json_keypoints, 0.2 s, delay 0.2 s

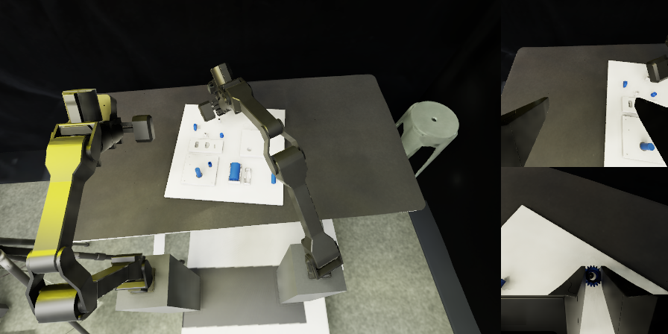R 565 1 58, 54 23 -81, 40 -92 1, 12. L 352 246 265, 75 -1 -66, -2 -100 -1, 86. Camera -115 -49 865, 47 -3 -88, -8 -100 0
{"right": {"points": [499.9, -26.7, 154.8, 558.3, 15.5, 57.5, 571.2, -13.7, 57.7]}, "left": {"points": [261.6, 247.4, 343.8, 350.6, 192.9, 264.3, 352.8, 298.9, 264.9]}}

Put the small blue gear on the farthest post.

{"right": {"points": [499.1, -27.1, 150.1, 559.9, 9.9, 52.9, 567.9, -8.4, 53.1]}, "left": {"points": [261.5, 247.3, 344.0, 350.5, 192.8, 264.5, 352.8, 298.8, 265.1]}}
